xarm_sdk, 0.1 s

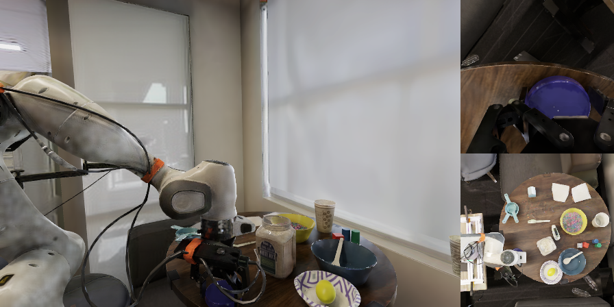R 363 -79 7, -1 -2 -100, -67 74 -1, 88. Camera 162 -565 409, 44 90 -7, 90 -44 -2
arm.set_servo_cartesian([362.8, -78.6, 6.7, -179.4, -1.2, -137.6])
arm.set_gripper_position(844)

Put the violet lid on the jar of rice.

arm.set_servo_cartesian([372.3, -73.7, 3.8, -179.8, -0.2, -138.1])
arm.set_gripper_position(774)
